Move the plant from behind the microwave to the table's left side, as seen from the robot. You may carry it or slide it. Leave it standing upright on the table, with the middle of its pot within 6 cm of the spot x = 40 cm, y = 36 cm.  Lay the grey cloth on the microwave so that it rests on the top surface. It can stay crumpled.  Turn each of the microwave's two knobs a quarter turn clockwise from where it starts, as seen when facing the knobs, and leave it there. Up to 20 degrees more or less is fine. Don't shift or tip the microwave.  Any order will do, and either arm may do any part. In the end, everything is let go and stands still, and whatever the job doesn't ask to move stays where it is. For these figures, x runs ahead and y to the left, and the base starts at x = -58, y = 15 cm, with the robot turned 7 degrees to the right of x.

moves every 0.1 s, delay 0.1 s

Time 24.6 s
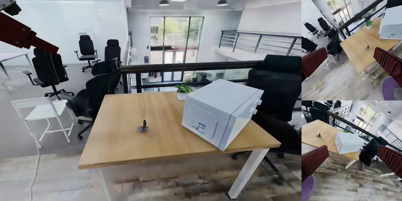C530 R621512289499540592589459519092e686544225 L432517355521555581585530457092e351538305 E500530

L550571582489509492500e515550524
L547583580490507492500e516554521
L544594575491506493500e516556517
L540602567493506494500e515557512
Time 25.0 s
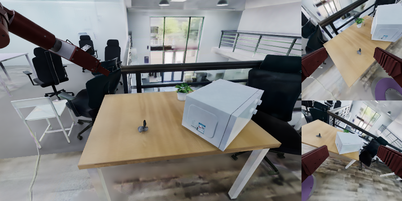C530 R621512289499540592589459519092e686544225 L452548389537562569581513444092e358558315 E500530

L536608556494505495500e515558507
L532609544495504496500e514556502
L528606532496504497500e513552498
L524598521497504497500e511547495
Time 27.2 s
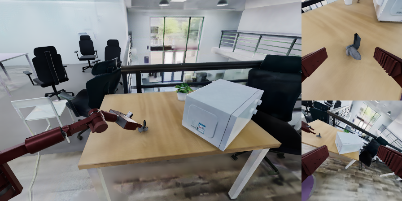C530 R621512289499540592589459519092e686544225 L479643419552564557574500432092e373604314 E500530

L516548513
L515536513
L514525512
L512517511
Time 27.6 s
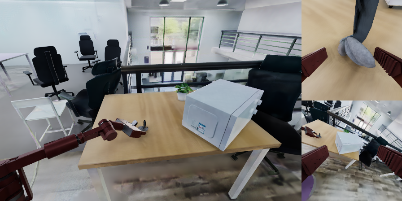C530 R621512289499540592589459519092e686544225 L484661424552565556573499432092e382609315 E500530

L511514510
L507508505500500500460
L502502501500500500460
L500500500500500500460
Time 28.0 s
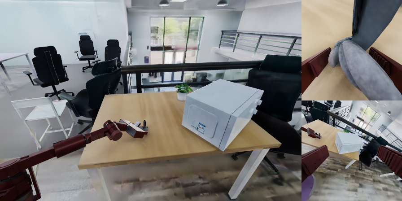C530 R621512289499540592589459519092e686544225 L488665427553564556573500432065e388610316 E500530

L500500500500500500460
L500500500500500500460
L500500500500500500460
L500500500500500500460
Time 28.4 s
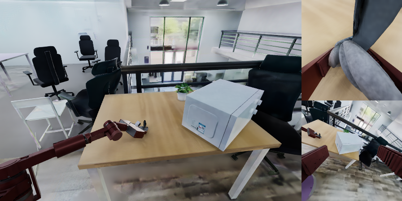C530 R621512289499540592589459519092e686544225 L488665427553564556573500432055e388610317 E500530

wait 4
L500489500
L500478500
L502462498
L503450497500499500490
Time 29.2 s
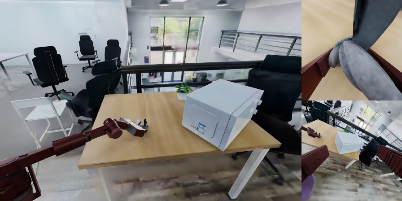C530 R621512289499540592589459519092e686544225 L489659426552565555573499431055e387607317 E500530

L509441492501497500490
L513439487501496500490
L517439483501496500490
L520441481500495500490
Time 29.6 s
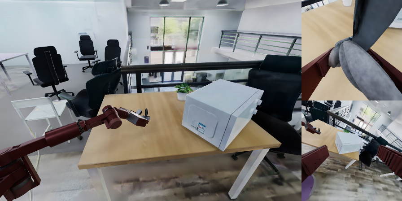C530 R621512289499540592589459519092e686544225 L492636423550565558576499435055e385599321 E500530

L521441480501495501490
L521440480501496501490
L521440481501496500490
L521440480501495500490
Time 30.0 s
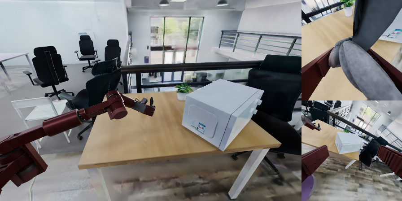C530 R621512289499540592589459519092e686544225 L500611415545565562581500441055e390588325 E500530

L519446481500495500490
L518451483501496500490
L513465488
L509476492500499500490
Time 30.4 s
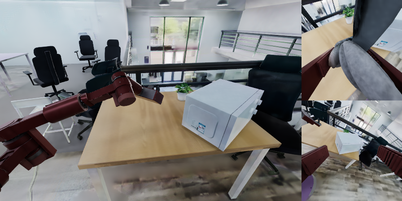C530 R621512289499540592589459519092e686544225 L508590407541564565585500447055e398577329 E500530

L504488496
L501497499
hold
hold
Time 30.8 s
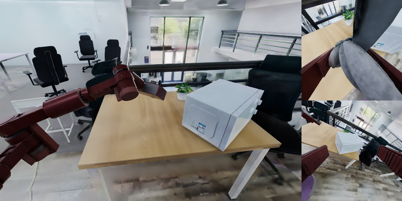C530 R621512289499540592589459519092e686544225 L510585406540564565585500447055e400573330 E500530

hold
B505498496
B510497492
B514495489
B518494487
B519493486
B519493486
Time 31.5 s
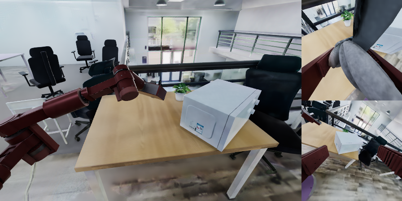C529 R621508287499540592589459520092e686541223 L509582403540564565585500448055e400570326 E500530

B519492486
B519492486
B519492486
B519493486
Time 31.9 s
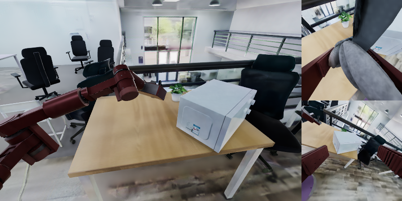C530 R620509284500540592589459519092e684541219 L510582401541564565585500447055e399570326 E500530

B519493486
B519493486
B519493486
B519492486
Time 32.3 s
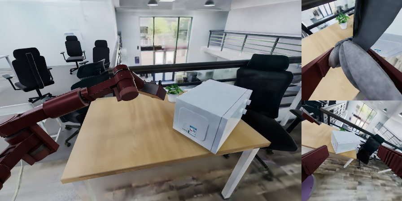C531 R620505280499540592589459519092e685538216 L509579397540564565585500447055e400567321 E500530

B519492486
B519492486
B519493486
B519493486
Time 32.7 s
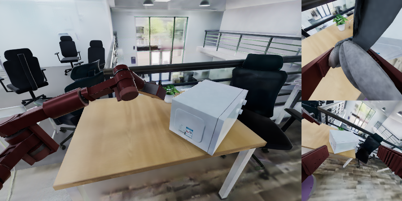C530 R624511284499540592589459519092e688543219 L513584401541564565585500447055e403572325 E500530

B519493486
B519493486
B519492486
B519492486
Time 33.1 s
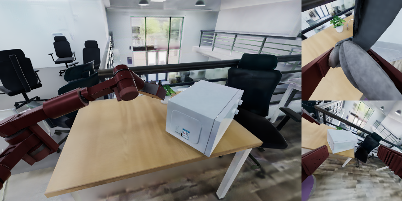C530 R619508282500540592589459519092e683540217 L509581400541564565585500447055e399569324 E500530

B519492486
B519493486
B519493486
B519493486
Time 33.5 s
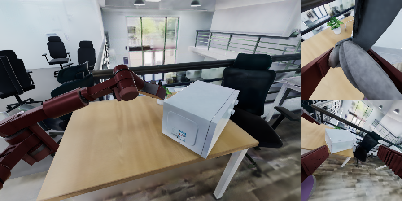C530 R620507282498540592589459520092e685539218 L508580398540564565585500448055e399568321 E500530

B519493486
B519493486
B519493486
B519493486
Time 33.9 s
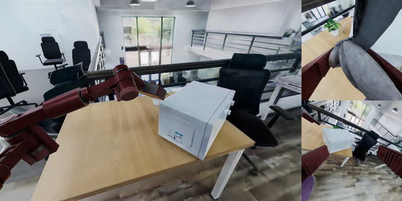C530 R623507285499540592589459519092e688540220 L512581402541564565585500447055e403569326 E500530

B519492486
B519492486
B519492486
B519493486
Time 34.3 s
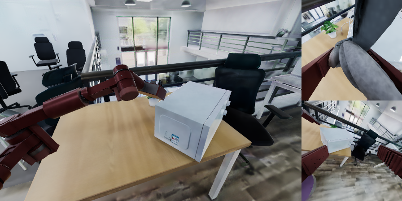C530 R621512282499540592589459519092e686545218 L509586399540564565585500448055e400573322 E500530

B519493486
B519493486
B519493486
B520493486
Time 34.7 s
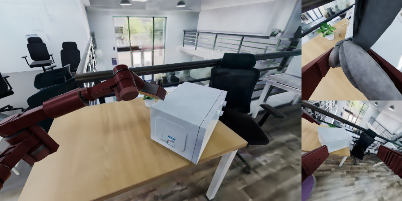C530 R620509284500540592589459519092e685541219 L510582402541564565585500447055e400570326 E500530

B520493486
B520493486
B519493486
B519492486
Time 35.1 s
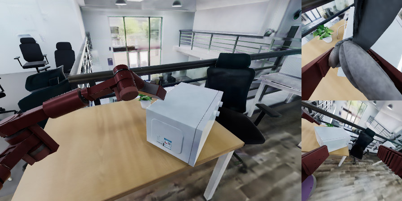C530 R620508284499540592589459519092e685540220 L509581401540564565585500447055e399569325 E500530

B519492486
B519492486
B519493486
B519493486
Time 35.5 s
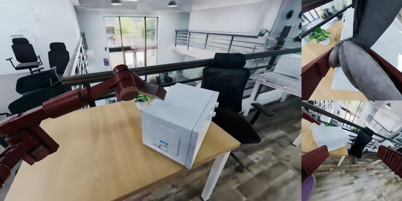C530 R620508282500540592589459518092e684541216 L511582400541564564584500446055e400569325 E500530

B519493486
B519493486
B520493486
B520493486
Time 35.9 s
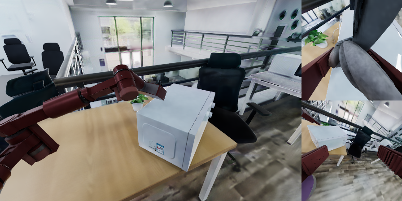C530 R619508286499540592589459519092e684541221 L509582403541564565585500447055e399570327 E500530

B520493486
B519493486
B519493486
B519493486
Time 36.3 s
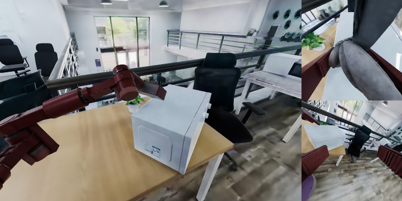C531 R619509284499540592589459519092e683542219 L508583401540564565585500447055e398571325 E500530

B519493486
B520493486
B520493486
B520493486
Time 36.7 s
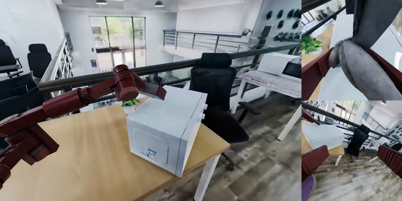C531 R619508284499540592589459520092e684540220 L508581400540564565585500448055e399569323 E500530

B519493486
B519493486
B519493486
B519493486
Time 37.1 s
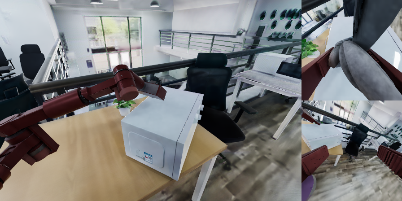C530 R620504287499540592589459519092e685536222 L509577404540564565585500447055e399565327 E500530

B519493486
B519493486
B519493486
B520493486
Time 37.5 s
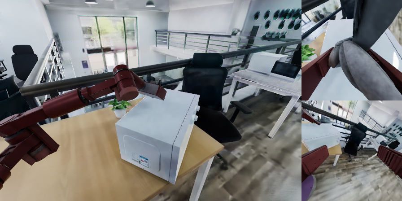C530 R620508286498540592589459520092e685540222 L507581401540564565585500448055e399569324 E500530

B520493486
B520493486
B520493486
B515494489
